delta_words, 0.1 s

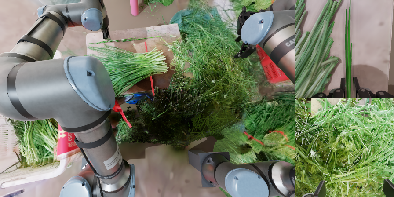R 441 557 371, 0 100 0, 20 0 98, 87. L -222 698 532, 0 100 0, -16 0 99, 16. Camera 738, 2 98 22, 100 -2 0

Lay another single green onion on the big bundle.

R open 1 L left 1 down 3 open 1
